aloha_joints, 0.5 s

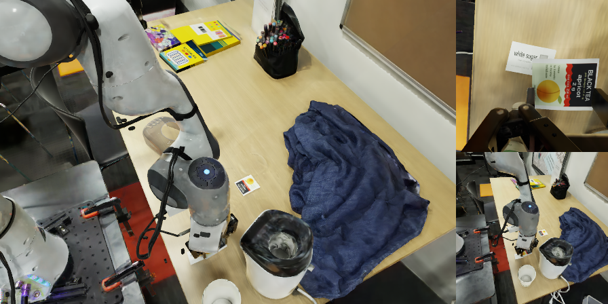R joints 14 30 -23 -144 55 167 21, 397 -139 54, 0 1 -100, 99 13 0, 64. Camera 261 -475 904, 30 55 -78, 88 -47 0
[0.240, 0.524, -0.398, -2.510, 0.954, 2.906, 0.372, 0.72]

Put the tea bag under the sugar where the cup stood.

[0.342, 0.580, -0.368, -2.392, 0.783, 2.870, 0.364, 0.60]
